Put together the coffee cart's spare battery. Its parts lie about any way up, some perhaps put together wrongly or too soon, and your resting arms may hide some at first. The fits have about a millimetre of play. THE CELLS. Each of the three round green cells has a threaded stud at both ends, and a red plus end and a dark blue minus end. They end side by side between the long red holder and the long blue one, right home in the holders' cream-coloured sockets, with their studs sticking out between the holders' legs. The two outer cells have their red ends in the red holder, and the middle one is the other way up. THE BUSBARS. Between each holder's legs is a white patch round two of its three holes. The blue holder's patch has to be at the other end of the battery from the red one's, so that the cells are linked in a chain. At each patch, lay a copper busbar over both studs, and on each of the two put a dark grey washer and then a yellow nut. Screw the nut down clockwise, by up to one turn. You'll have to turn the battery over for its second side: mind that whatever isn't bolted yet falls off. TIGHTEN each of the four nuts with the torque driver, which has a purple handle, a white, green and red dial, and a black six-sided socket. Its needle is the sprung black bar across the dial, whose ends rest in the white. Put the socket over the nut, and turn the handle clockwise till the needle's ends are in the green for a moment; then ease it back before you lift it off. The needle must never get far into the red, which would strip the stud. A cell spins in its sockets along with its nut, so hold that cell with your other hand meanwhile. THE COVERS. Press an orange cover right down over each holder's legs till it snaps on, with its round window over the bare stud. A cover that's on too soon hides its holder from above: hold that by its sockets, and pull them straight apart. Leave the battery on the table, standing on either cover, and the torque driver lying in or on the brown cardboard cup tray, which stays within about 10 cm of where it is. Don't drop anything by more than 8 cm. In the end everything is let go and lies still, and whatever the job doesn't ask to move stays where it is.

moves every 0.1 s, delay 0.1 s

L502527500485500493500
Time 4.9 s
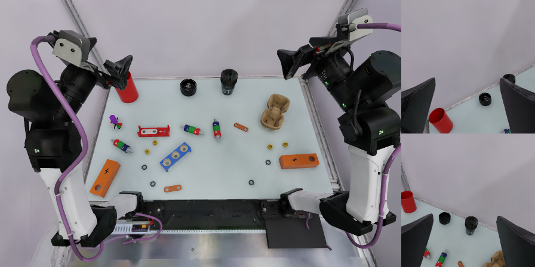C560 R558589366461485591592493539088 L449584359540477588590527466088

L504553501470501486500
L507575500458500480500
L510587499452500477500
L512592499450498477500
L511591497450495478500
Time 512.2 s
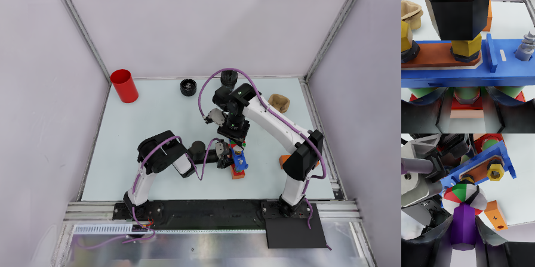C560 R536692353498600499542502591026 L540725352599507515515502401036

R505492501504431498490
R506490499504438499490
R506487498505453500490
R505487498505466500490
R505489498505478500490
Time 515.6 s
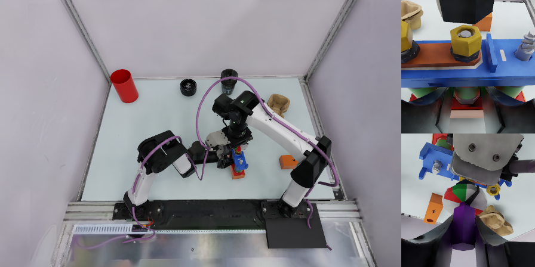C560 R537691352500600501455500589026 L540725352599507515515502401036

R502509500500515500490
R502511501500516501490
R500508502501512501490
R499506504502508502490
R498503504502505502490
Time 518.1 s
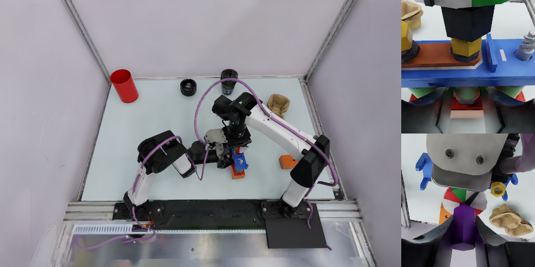C560 R537694352501600500471500596026 L540725352599507515515502401036

R500503500
R499502501
R500502500
R500503500
R500503500
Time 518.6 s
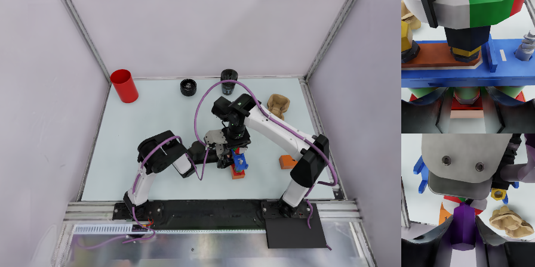C560 R537696352501600500471500596026 L540725352599507515515502401036

R501502500
R501502500
R500502499
R500501500
R501501499
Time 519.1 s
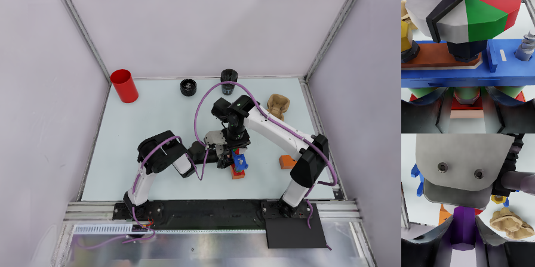C560 R537698352501600500471500596026 L540725352599507515515502401036

R501501498
R502501498
R502501498
R502501498
R501501498
R501501498
R501501498
R502501495500517501490
R501501491500534501490
R501502491500554501490
R500502493499566501490
R499502496498563501490
R498502498497555500490
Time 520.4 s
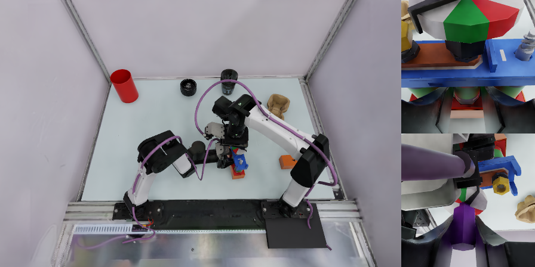C560 R537698352499600502515498599026 L540725352599507515514502401036

R499502499497538500490
R500502500498526500490
R500502500498515499490
R499502500499509499490
R499502500499505499490
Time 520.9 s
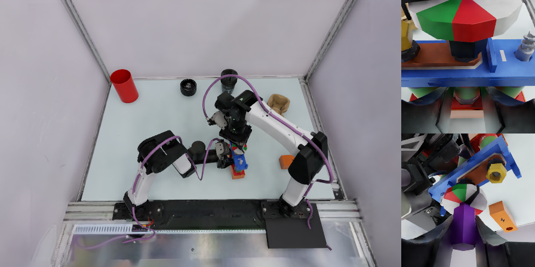C560 R538698352499600501552499586026 L540725352599507515514502401036

R499502500499503499490
hold
hold
hold
hold
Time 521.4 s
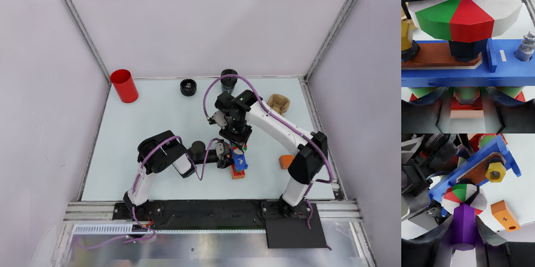C560 R538698352499600502554499584026 L540725352599507515514502401036

R497502498498518499490
R494502496498535500490
R494502497498549500490
R494502498498556501490
R496502499498550501490
